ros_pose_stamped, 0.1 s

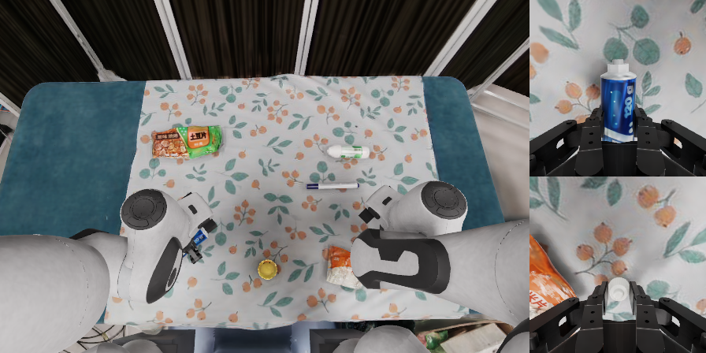R 296 -331 30, -3 -3 -100, 66 -75 1, 24. L 289 151 35, 0 1 -100, -77 -63 -1, 28. Camera 157 -37 853, 35 0 -94, 0 -100 0
right_pose: {position: {x: 0.2956, y: -0.3314, z: 0.0299}, orientation: {x: 0.935, y: 0.353, z: -0.018, w: 0.010}}
right_gripper: {position: 0.0243}
left_pose: {position: {x: 0.2886, y: 0.1514, z: 0.0346}, orientation: {x: -0.904, y: 0.427, z: 0.003, w: 0.004}}
left_gripper: {position: 0.0277}

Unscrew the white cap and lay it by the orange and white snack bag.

right_pose: {position: {x: 0.3036, y: -0.3221, z: 0.0218}, orientation: {x: 0.941, y: 0.340, z: 0.000, w: -0.001}}
right_gripper: {position: 0.0000}
left_pose: {position: {x: 0.2836, y: 0.1505, z: 0.0265}, orientation: {x: -0.904, y: 0.427, z: -0.002, w: 0.000}}
left_gripper: {position: 0.0000}
